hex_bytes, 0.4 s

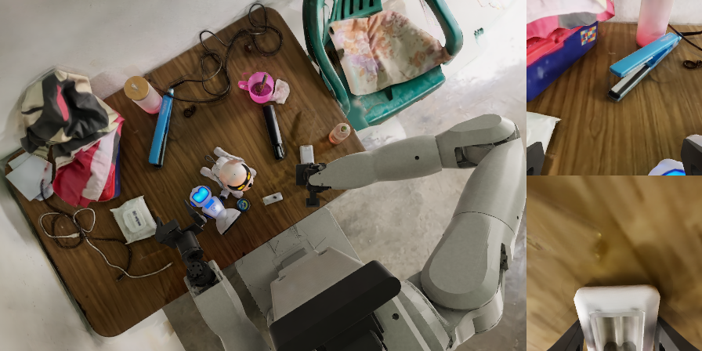R 153 1301 120, 0 99 17, -100 0 -2, 45. L -266 1147 -10, -47 41 78, 85 -3 52, 90. Camera 1314, 0 100 8, 100 0 0

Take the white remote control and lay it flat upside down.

81582761B7D4870829FFF7AF88B7806F88538283F4
